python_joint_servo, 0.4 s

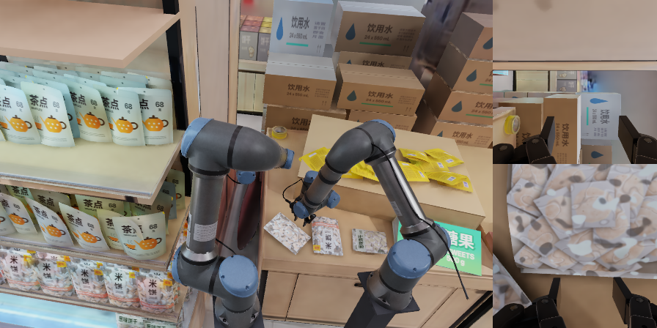R joints -62 -141 -114 -16 94 -103, 520 -128 -110, -5 5 -100, 77 64 0, 49. L joints 63 -71 109 -32 64 87, 714 190 310, 100 -2 -9, 9 0 100, 60. Camera -501 368 1165, 76 -14 -64, -14 -99 5
right.servo_j([-1.079, -2.469, -1.985, -0.281, 1.643, -1.790])
right.gripper.move(0.049)
left.servo_j([1.103, -1.243, 1.906, -0.564, 1.124, 1.518])
left.gripper.move(0.060)

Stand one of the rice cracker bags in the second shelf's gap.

left.servo_j([1.012, -0.983, 2.022, -0.769, 1.390, 1.589])
